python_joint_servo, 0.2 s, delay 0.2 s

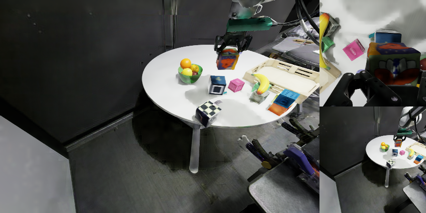R joints -1 25 0 -112 -1 137 36, 620 -22 195, 1 -1 -100, 59 81 0, 75. Camera 223 511 487, 65 -25 -71, -43 -90 -8
arm.servo_j([-0.021, 0.431, -0.009, -1.958, -0.017, 2.399, 0.635])
arm.gripper.move(0.075)

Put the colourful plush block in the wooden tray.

arm.servo_j([-0.119, 0.316, -0.041, -2.036, 0.015, 2.353, 0.490])
arm.gripper.move(0.034)
